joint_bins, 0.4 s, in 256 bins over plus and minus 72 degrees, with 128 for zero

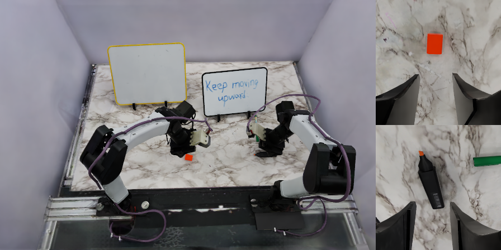R joints -5 81 48 -57 -15 -82, 212 -308 58, 1 27 -96, 98 -21 -4, 43. L joints -43 96 66 -48 22 51, 209 63 78, -12 -40 -91, -99 12 8, 43. Camera -175 50 956, 50 -1 -87, -2 -100 0

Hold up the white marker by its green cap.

135 128 128 145 141 187 126 154 103 107 150 177 121 126
